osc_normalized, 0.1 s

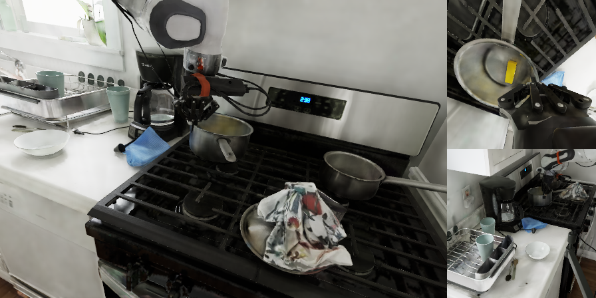R 656 -196 145, 9 14 -99, -76 66 2, 4. Camera 134 -545 408, 80 38 -46, 47 -87 11

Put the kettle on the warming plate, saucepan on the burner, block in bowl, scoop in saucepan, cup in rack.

[-0.086, -0.031, 0.000, 0.000, 0.000, 0.000, 1.00]
